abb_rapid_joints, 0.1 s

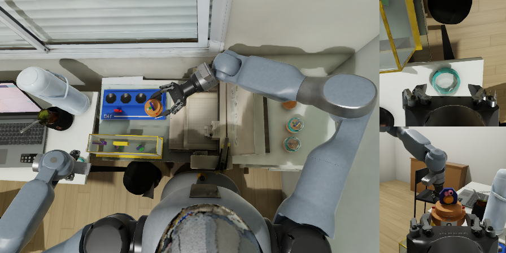R joints -144 -66 92 83 81 23 -52, 378 176 266, -42 87 -26, 88 45 11, 64. L joints 152 -26 -96 -124 32 11 69, 183 560 52, 4 34 -94, -99 14 1, 80. Camera 145 9 1002, 22 5 -97, 1 -100 -5
T_ROB_R: MoveAbsJ [-143.6,-66.0,92.3,83.1,81.2,22.9,-52.3], vmax, fine, tool0;
T_ROB_R: g_MoveTo 63.8;
T_ROB_L: MoveAbsJ [152.0,-26.2,-95.8,-124.0,32.2,10.6,69.3], vmax, fine, tool0;
T_ROB_L: g_MoveTo 80.1;

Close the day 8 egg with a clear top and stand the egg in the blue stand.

T_ROB_R: g_MoveTo 23.1;
T_ROB_L: MoveAbsJ [151.0,-25.8,-94.4,-123.3,32.5,11.1,69.0], vmax, fine, tool0;
T_ROB_L: g_MoveTo 80.0;
